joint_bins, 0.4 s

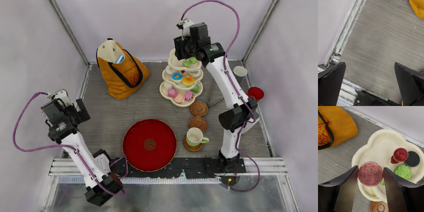R joints 24 111 129 -48 -3 -2, 473 -83 356, 77 41 -49, 47 -88 1, 42. L joints 39 44 60 -57 10 9, 178 418 248, 69 33 -65, 43 -90 -1, 86. Camera -185 -6 963, 50 4 -86, 1 -100 -4

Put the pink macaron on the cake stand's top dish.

129 132 102 165 131 129 106 128 128 128 128 128 128 254
